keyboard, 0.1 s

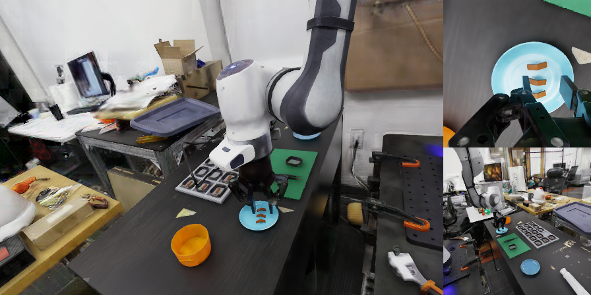R 11 418 429, 1 100 1, 98 0 -22, 39. Camera 450, -10 47 88, 98 22 0

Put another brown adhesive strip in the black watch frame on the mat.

> f1
